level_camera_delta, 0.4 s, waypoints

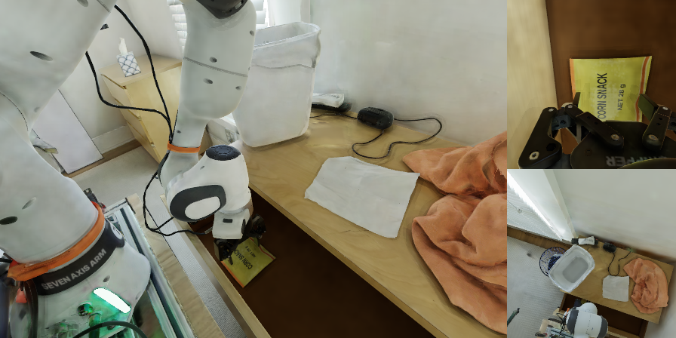R -120 612 406, -5 100 -4, 81 6 59, 88. Camera 423, -9 61 79, 99 15 0

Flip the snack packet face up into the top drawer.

R501518501500499501500
